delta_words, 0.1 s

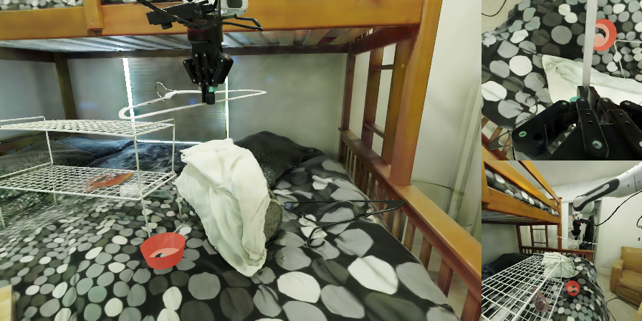R -73 52 629, 0 100 1, -78 0 63, 9. Camera 501, 0 30 95, 100 1 0

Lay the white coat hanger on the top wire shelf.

R left 95 up 9 away 21 tipnear 2 cw 10 close 9
